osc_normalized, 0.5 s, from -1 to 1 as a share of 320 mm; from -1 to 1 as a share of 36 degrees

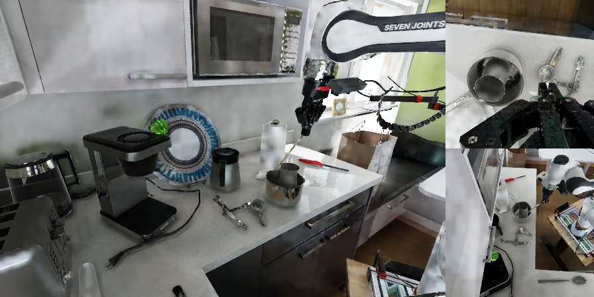R 371 -191 366, 8 -8 -99, 47 88 -3, 7. Camera 324 530 562, 40 -84 -36, -90 -43 1

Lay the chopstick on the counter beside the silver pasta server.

[0.075, 0.175, -0.031, -0.051, -0.107, -0.011, 1.00]
